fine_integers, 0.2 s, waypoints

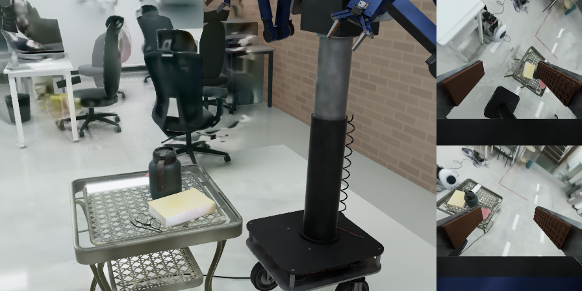R 325 -513 759, 76 1 -65, 30 -89 34, 75. L 288 484 710, 57 -2 -82, 48 -81 35, 75. Base. Camera 1106 1618 887, -34 -88 -34, -93 36 0
32487,-51271,75921,26169,6377,12195,7540,28754,48442,70956,26847,8707,8254,7540,0,0,0

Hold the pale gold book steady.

32487,-51271,75921,26153,6389,12218,7540,28770,48439,70968,26843,8705,8261,7540,959,20,41
